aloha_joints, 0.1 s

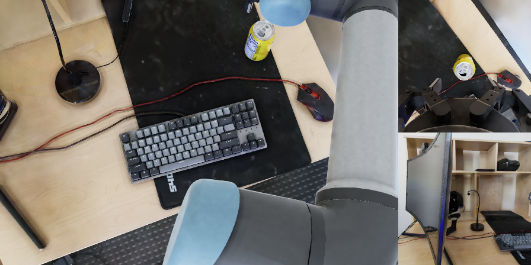R joints -216 -54 68 -101 -90 6, 661 -312 199, -4 3 -100, -67 -75 0, 85. Camera 335 -13 966, 17 -7 -98, -37 -93 0
[-3.768, -0.940, 1.182, -1.763, -1.570, 0.102, 1.00]

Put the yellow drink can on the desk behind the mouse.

done
